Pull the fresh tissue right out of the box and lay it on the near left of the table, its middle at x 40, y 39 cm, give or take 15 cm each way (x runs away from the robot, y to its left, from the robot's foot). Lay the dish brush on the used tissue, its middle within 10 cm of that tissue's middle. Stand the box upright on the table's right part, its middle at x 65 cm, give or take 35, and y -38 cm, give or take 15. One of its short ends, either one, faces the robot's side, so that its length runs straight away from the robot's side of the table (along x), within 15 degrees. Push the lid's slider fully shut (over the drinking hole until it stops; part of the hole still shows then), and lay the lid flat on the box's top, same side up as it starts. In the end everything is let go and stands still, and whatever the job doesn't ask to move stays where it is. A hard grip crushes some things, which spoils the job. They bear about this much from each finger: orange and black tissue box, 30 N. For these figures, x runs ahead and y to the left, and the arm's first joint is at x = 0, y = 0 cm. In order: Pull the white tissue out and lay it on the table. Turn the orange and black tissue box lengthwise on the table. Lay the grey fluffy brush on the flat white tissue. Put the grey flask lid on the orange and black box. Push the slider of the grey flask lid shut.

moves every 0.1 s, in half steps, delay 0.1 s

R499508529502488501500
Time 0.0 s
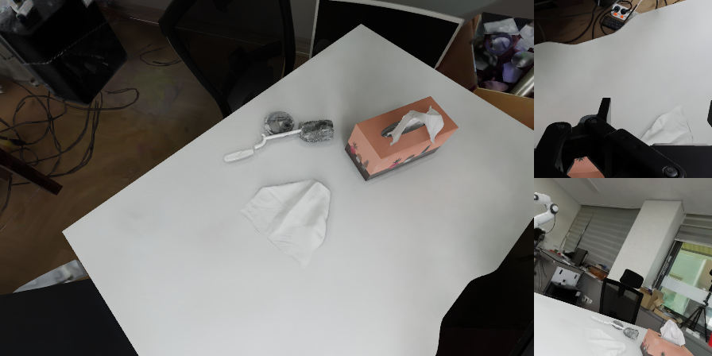C563 R594583266487598486411482458088e675489184

R501516559504474499500
R500518569504470499500
R500524588504464499500
R497526597504460499500
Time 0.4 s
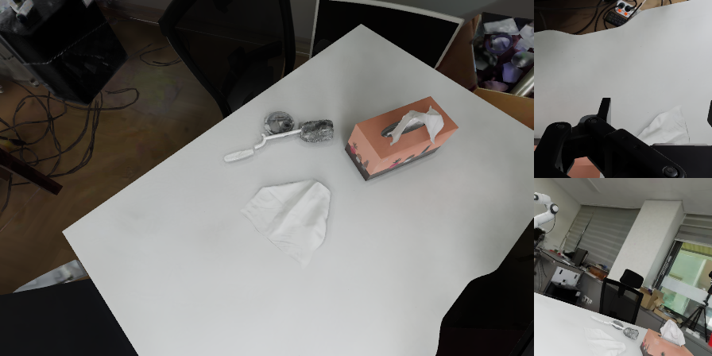C563 R594584271487598487416482449088e673487188

R496524589504464499500
R497526593505462497500
R496526597507458498500
R496522589507462498500
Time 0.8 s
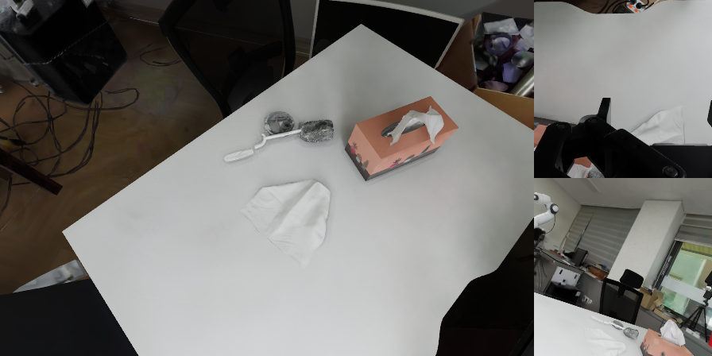C563 R594588282489598486426483435088e666483198

R497524593507462498500
R497524599507458498500
R498522589507462498500
R498524596507460498500
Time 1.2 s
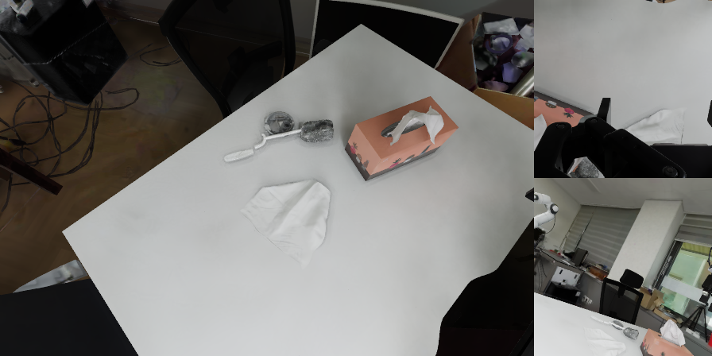C563 R594591294492599487439485422088e659482208

R499526600507458498500
R497522591507462498500
R498524596507462498500
R499526600509458499500
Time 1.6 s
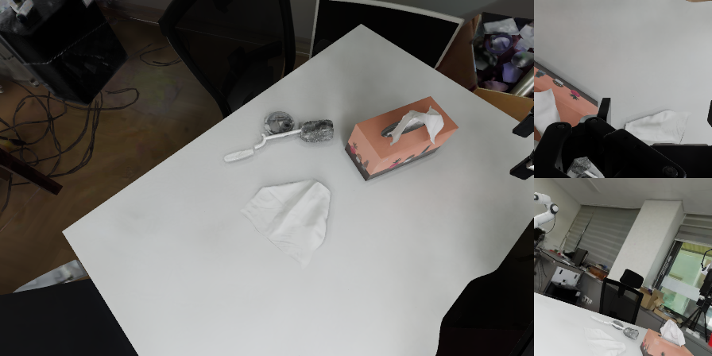C563 R594595306494599488454487412088e652482218

R499522592509462499500
R500524596509460499500
R501524601509458499500
R502522590507462498500
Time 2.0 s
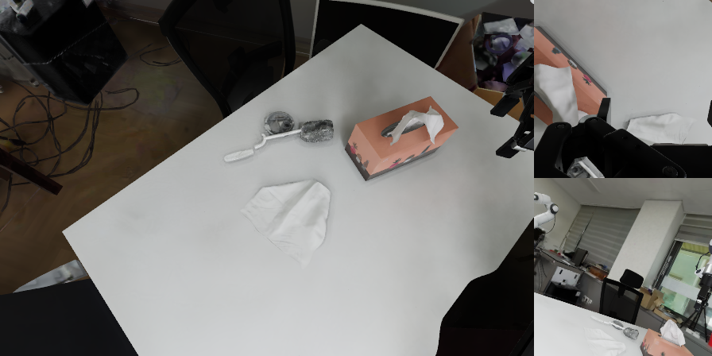C563 R594598317496599490470489405088e646483226

R502524597507462498500
R503526601507460498500
R503522593506464500500
R503524599506462500500
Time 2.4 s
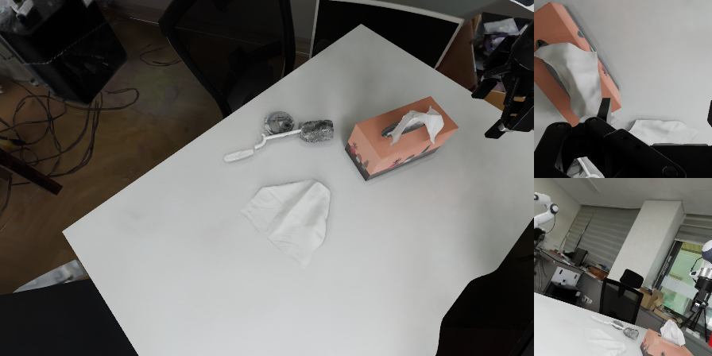C563 R594601329498600492488492401088e640486234

R502526603508460500500
R499522594506464502500
R498526596506462502500
R497524593506462502500
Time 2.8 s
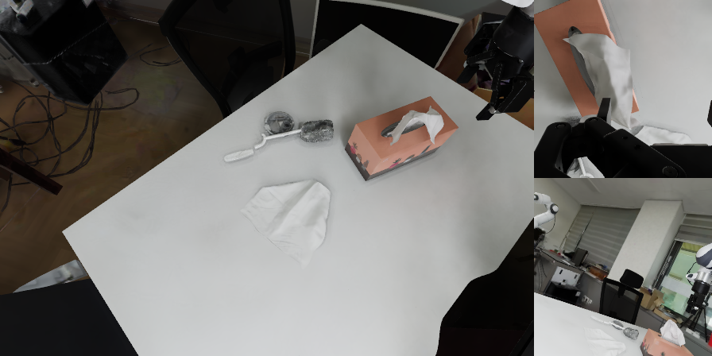C563 R595605341501600495506495400088e635490242

R493522590505464504500
R492516567505474504500
R491514558503478505500
R491512551503480505500
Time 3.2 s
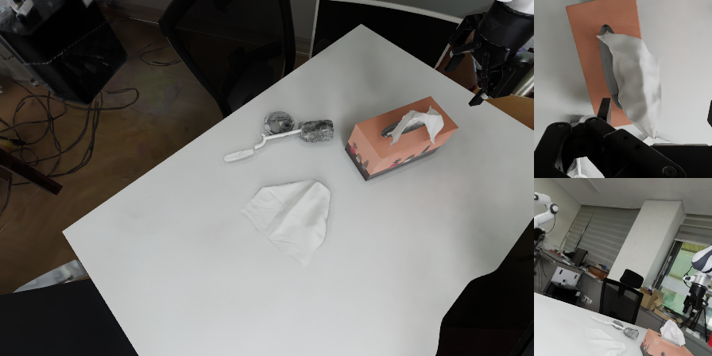C563 R595608351502600497521497402088e631495249

R491510550503482505500
R493510544503484505500
R493508538503486505500
R492508533501486504500
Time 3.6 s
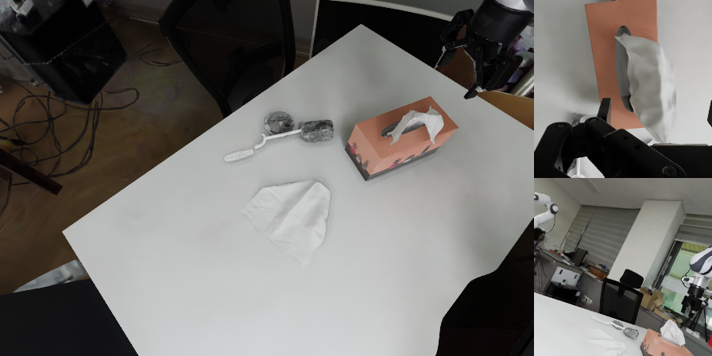C563 R595609357502600498529498404088e629498253

R493506531500486506500
R493506531500488506500
R495506530500488506500
R495504524501492504500
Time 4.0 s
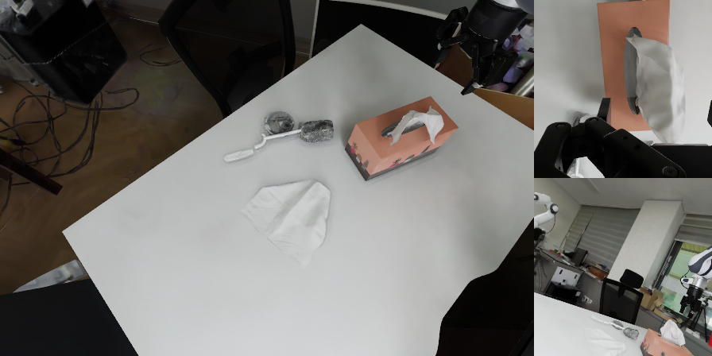C563 R595610360502600499534498406088e629499255

R493502517501494504500
R493500510501496504500
R493500508501496504500
R496500507501496504500
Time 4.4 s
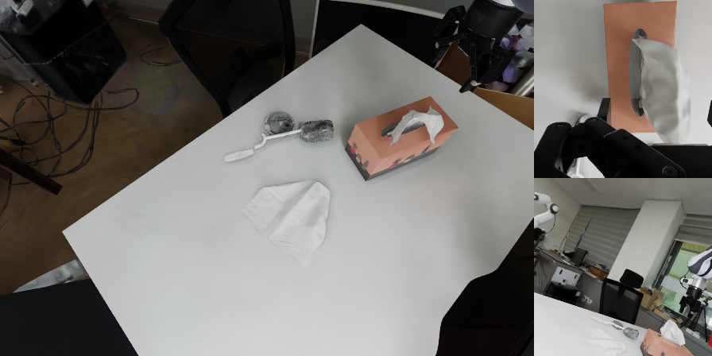C563 R595611362502600500535499406088e628500256

R496500507501496504500
R498500508
R498500506
R498502506
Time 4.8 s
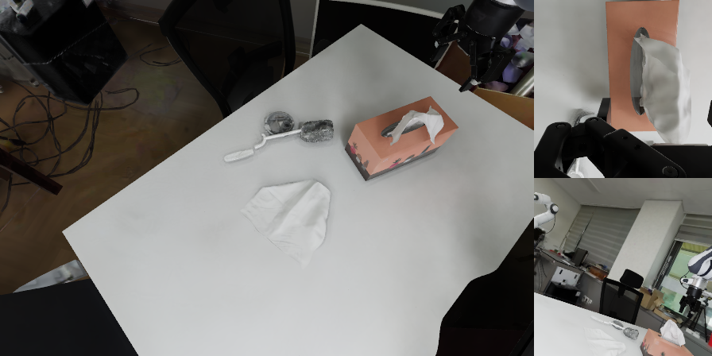C563 R594610362501600500536499407088e629500256

R498502501
hold
hold
hold
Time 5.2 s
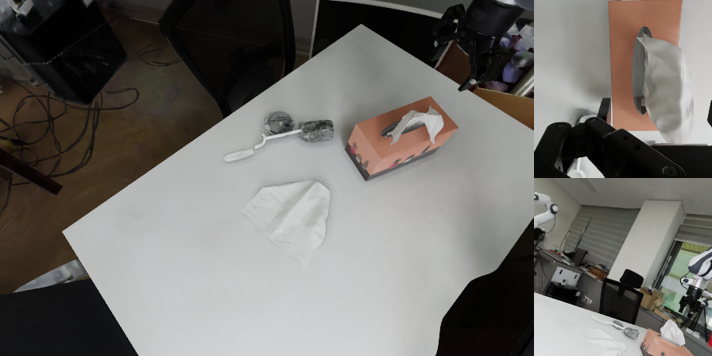C563 R594611363500600500537500407088e629501257

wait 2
R500526487500498500500
R497554474500496500500
R497578461498494499500
R499566462
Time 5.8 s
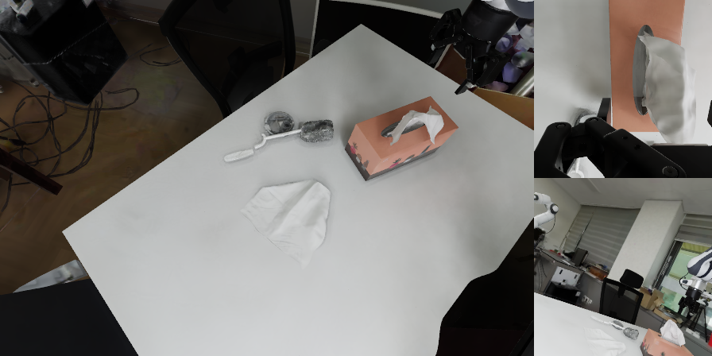C563 R593614362500600500538500407088e628501257

R500570466
R502574471
R501568475500498500500
R504580480
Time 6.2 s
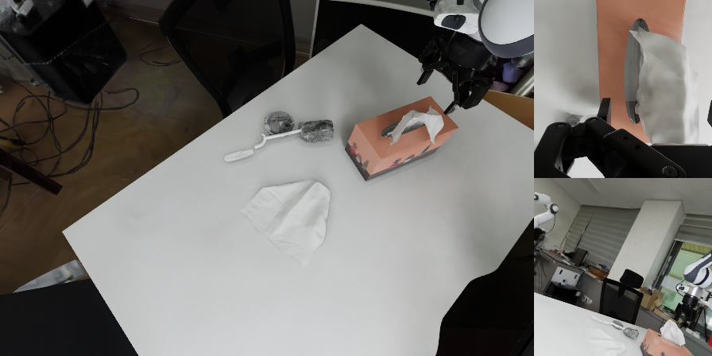C563 R593625358500600499539499408088e627503259

R502586486
R503572490
R505546491
R504520493
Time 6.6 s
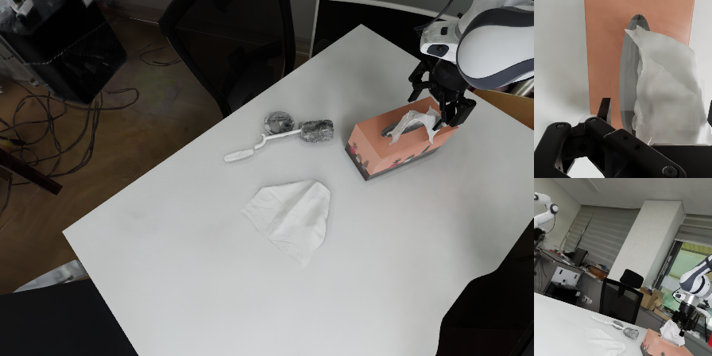C563 R593637357501600499539499408088e625507262

R504502495501498502460
R502494494501498502460
R502494492499498502460
R503494490500498500460
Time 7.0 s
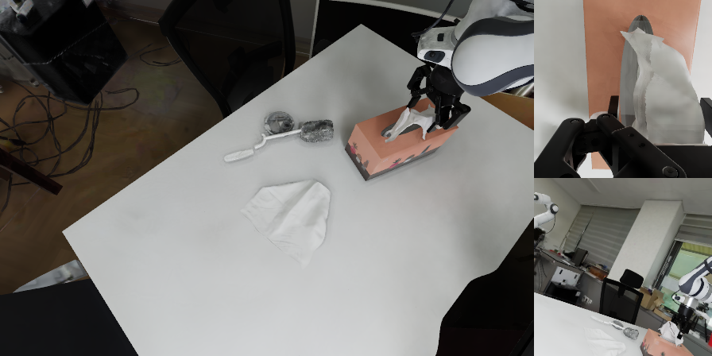C563 R593639357500600500540500408070e624508263

R503494490500500500460
R503494490500500500460
R503494490500500500460
R502496492500500500460
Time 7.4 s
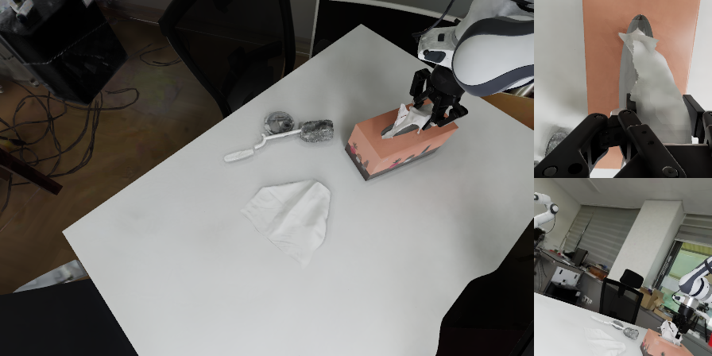C563 R593639357500600500540500408047e624508263

R501496496500500500460
R502498499500500500460
hold
hold
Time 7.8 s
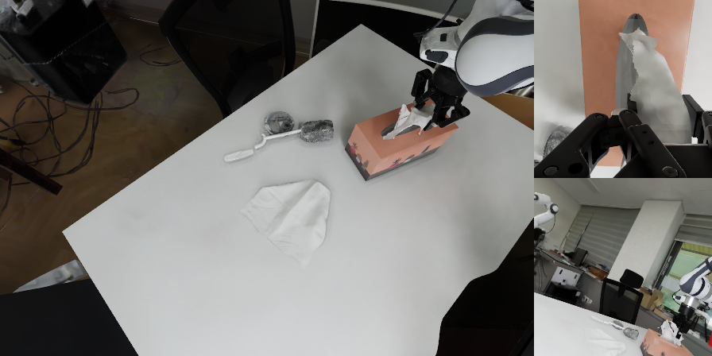C563 R593638356500600499540500408046e625507262

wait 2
R499480502
R499460502
R499426502
R501402498
R506376494
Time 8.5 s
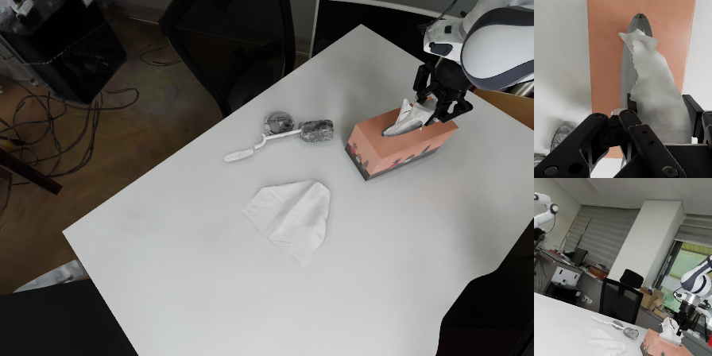C563 R592633357499600501540501408046e626505260

R509362492
R512354493495500494490
R512352495495502494490
R511396497498504493490
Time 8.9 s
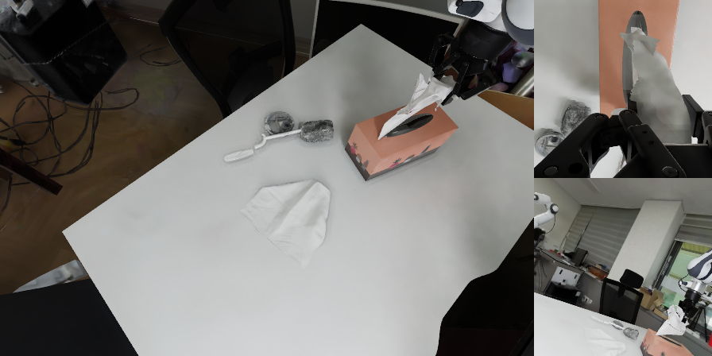C563 R592614356497600501542502409046e630498254

R512442502498504493490
R512482502496506493490
R512504502497506491490
R510508503497506491490
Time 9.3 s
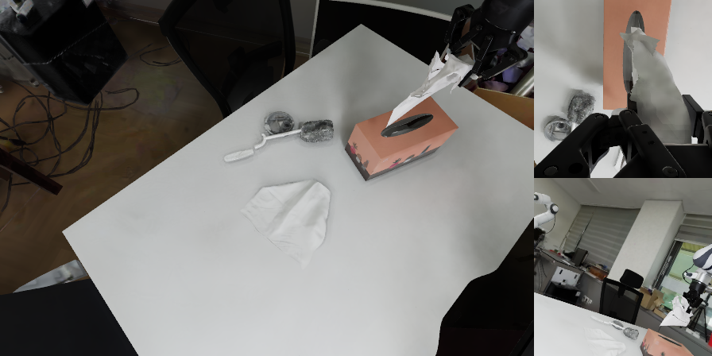C563 R592603356496600501542503409046e633494250

R510508503496506493490
R505506506496506493490
R502502507497504495490
R497498510
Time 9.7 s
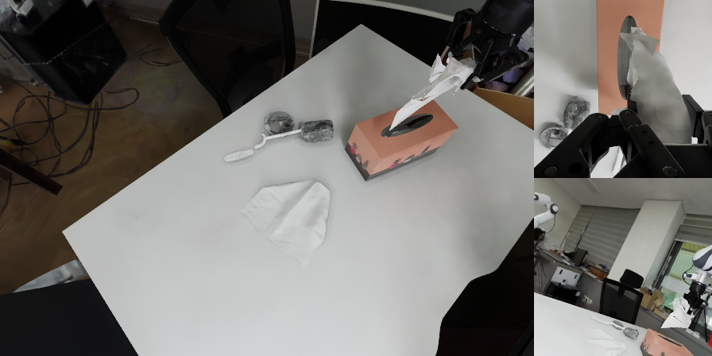C563 R594604355499600499541500409046e633495250

R496498507
R495498503
hold
hold
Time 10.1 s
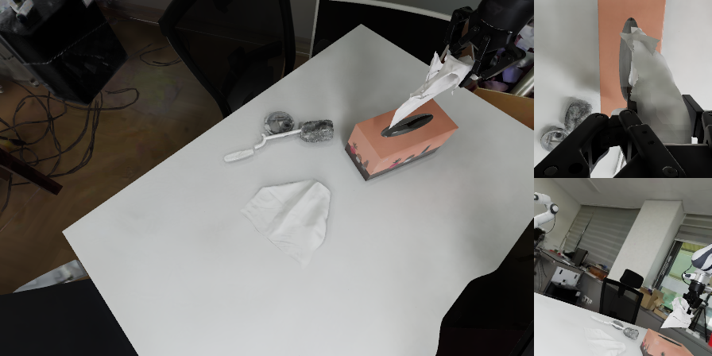C563 R593604356500600499540499408046e632496251

hold
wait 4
R487500473504506501490
R473500446508512500490
R459500421513516500490
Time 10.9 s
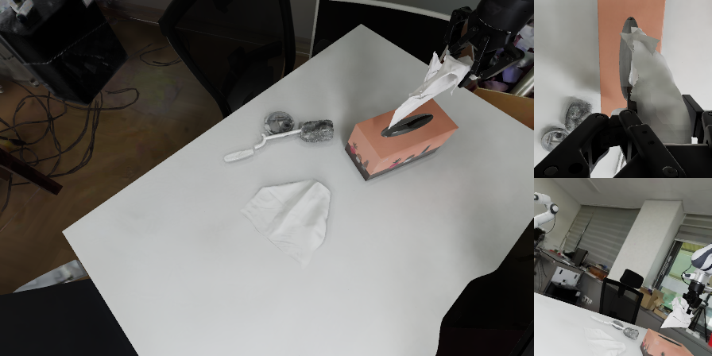C563 R592604355501600499538499408046e632495250

R467496431512512502490
R469494424514512502490
R472492420518514503490
R471494412520518504490
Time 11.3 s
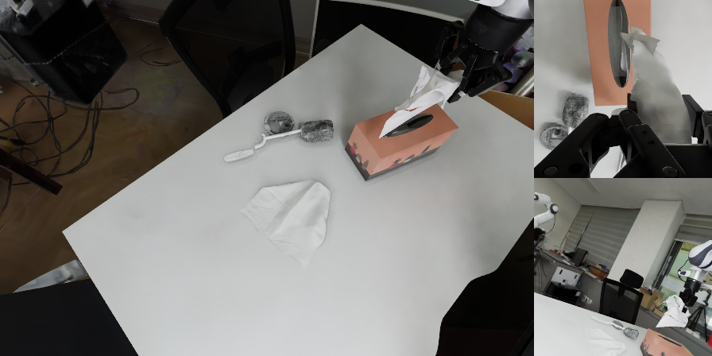C563 R586604347503600503532502405046e632492245

R477494426515514505490
R474494421513514504490
R473496418515516505490
R464498412517518505490
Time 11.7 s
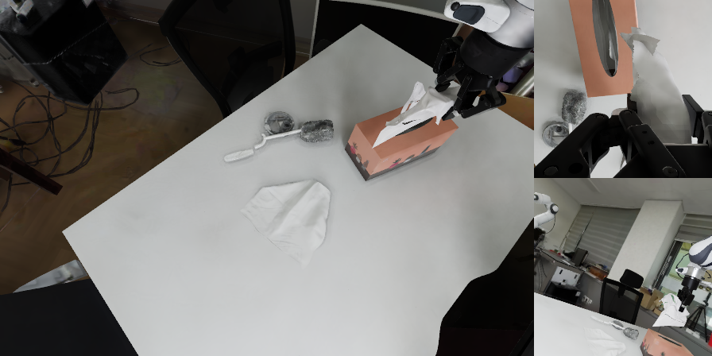C563 R581604337504599509525508403046e634489238

R472498427515512507490
R471500424515512507490
R471502422515514505490
R466506414517518505490
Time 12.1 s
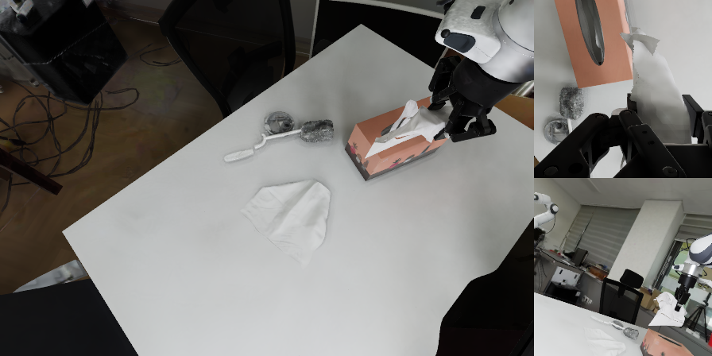C563 R575605327505599515517514402046e635486232

R473504431513512506490
R470508428513514506490
R470510426515516507490
R466514419517518505490
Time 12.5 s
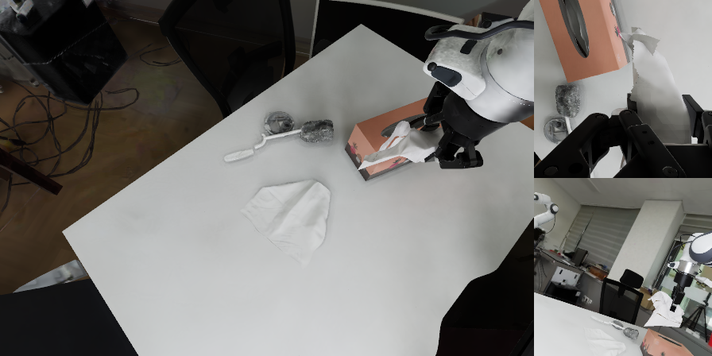C563 R570606317507598520510520402046e636485228

R472510433513512506490
R471514431513512506490
R471516431515514507490
R466522421515518507490
